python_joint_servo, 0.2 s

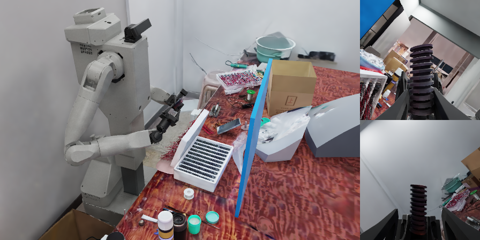R joints 12 -39 33 122 -72 -2 41, 328 11 323, 26 86 44, 79 8 -61, 51. L joints -35 18 -4 -126 56 19 53, 311 68 311, 40 -82 40, -78 -8 62, 27. Camera 882 -1456 1317, -28 78 -56, 94 34 0
right.servo_j([0.218, -0.683, 0.568, 2.123, -1.262, -0.038, 0.717])
right.gripper.move(0.051)
left.servo_j([-0.607, 0.306, -0.066, -2.195, 0.976, 0.324, 0.921])
left.gripper.move(0.027)

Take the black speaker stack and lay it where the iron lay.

right.servo_j([0.180, -0.644, 0.597, 2.129, -1.246, -0.065, 0.663])
right.gripper.move(0.052)
left.gripper.move(0.000)
